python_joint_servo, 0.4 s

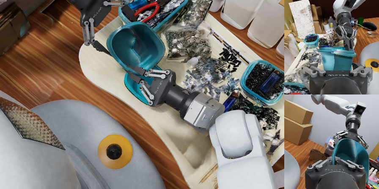R joints -24 44 -44 98 25 24 -42, 329 91 178, -17 95 -24, 87 26 42, 8. L joints 72 -25 -24 -114 -28 13 56, 374 146 181, 22 -78 -58, -97 -18 -13, 101. Camera 126 -188 930, 23 26 -94, 75 -67 0
right.servo_j([-0.414, 0.768, -0.761, 1.702, 0.441, 0.421, -0.730])
right.gripper.move(0.008)
left.servo_j([1.262, -0.443, -0.414, -1.990, -0.487, 0.225, 0.973])
left.gripper.move(0.101)

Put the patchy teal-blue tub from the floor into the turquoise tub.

right.servo_j([-0.322, 0.692, -0.756, 1.839, 0.502, 0.023, -0.821])
right.gripper.move(0.000)
left.servo_j([1.793, -0.483, -0.965, -2.081, -0.555, 0.251, 0.940])
left.gripper.move(0.102)
